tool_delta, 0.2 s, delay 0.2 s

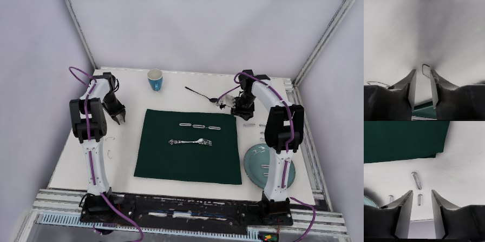R 313 863 596, -6 100 7, 11 -7 99, 32. L -294 916 599, 0 100 -1, 77 1 64, 24. Camera 930, 1 84 55, 100 -1 0

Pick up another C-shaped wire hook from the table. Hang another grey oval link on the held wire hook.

R477491521510494481501 L499500503500500501499
